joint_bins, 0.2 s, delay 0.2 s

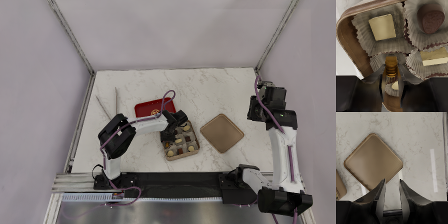R joints -9 58 67 -58 0 0, 247 -339 250, 66 -9 -75, -13 -99 0, 23. L joints -53 110 71 -49 -11 -53, 202 48 34, 17 8 -98, 2 -100 -8, 18. Camera -164 13 974, 51 3 -86, 0 -100 -3

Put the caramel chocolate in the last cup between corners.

170 131 111 138 143 152 67 128 127 129 127 128 127 96
